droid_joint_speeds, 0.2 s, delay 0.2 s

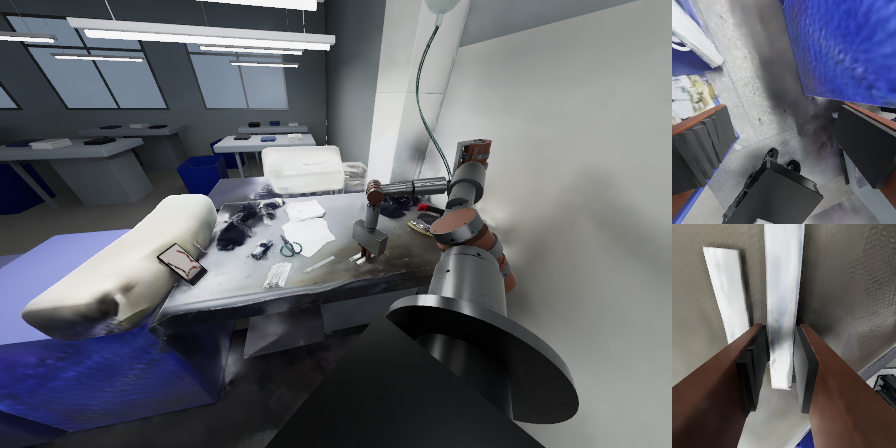R joints -43 -2 34 -117 88 80 135, 447 -562 21, 1 1 -100, -99 12 -1, 18. L joints -114 -106 74 -120 23 121 -25, 575 451 -24, 27 0 -96, 61 -78 17, 72. Torso joints 441. Base. Head -46 34. Camera 127 -52 593, 58 -58 -57, -71 -71 1

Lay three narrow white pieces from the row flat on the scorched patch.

[0.03, -0.05, 0.00, -0.05, 0.03, 0.04, 0.01, 0.83, 0.00, 0.00, 0.00, 0.00, 0.00, 0.00, 0.00, 0.00, 0.000, 0.000, 0.000, 0.00, 0.00, 0.00]
